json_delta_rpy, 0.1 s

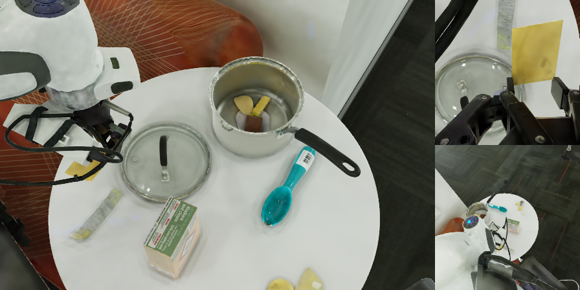R 401 -166 106, -1 1 -100, -37 93 1, 47. Camera 253 -644 875, 34 39 -86, 75 -66 0

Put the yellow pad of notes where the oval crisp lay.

{"arm": {"position": {"x": -2.4, "y": 4.4, "z": -10.9}, "grip": 0.08}}
